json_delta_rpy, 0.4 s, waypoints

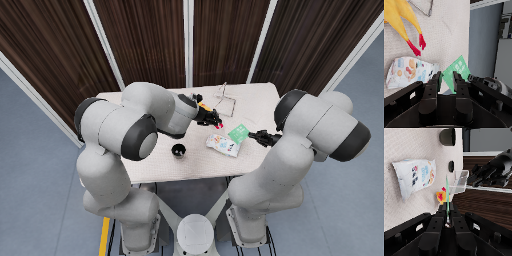R 334 -319 156, 53 78 -33, 14 31 94, 4. L 407 -147 185, -2 -78 -63, -2 -63 78, 21. Camera -192 21 1113, 52 -4 -85, -7 -100 0

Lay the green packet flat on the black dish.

{"right": {"position": {"x": 28.0, "y": 118.7, "z": -1.1}, "rotation": {"roll": 0.5, "pitch": 0.8, "yaw": 0.6}, "grip": 0.01}, "left": {"position": {"x": -0.9, "y": 111.5, "z": 59.6}, "rotation": {"roll": -0.6, "pitch": 0.1, "yaw": 7.5}, "grip": 0.92}}
